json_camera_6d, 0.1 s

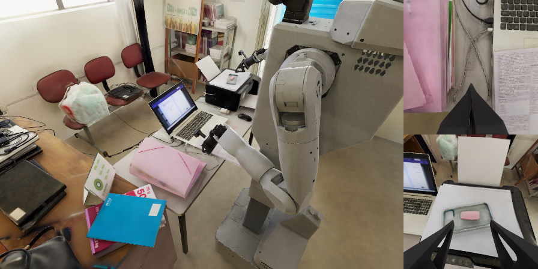R 276 -499 1576, -69 28 67, 42 -60 68, 71. L 11 96 1197, -41 53 75, 48 -57 67, 0. Camera 939, 1 -75 -66
{"right": {"position": [0.276, -0.499, 1.576], "rotation": [-0.594, -0.749, -0.293, 0.417, -0.598, 0.684], "gripper": 0.071}, "left": {"position": [0.011, 0.096, 1.197], "rotation": [-0.778, -0.628, 0.020, 0.479, -0.571, 0.666], "gripper": 0.000}}

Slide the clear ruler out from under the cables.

{"right": {"position": [0.288, -0.500, 1.564], "rotation": [-0.581, -0.752, -0.310, 0.410, -0.600, 0.687], "gripper": 0.072}, "left": {"position": [0.008, 0.097, 1.195], "rotation": [-0.779, -0.627, 0.018, 0.478, -0.574, 0.665], "gripper": 0.000}}
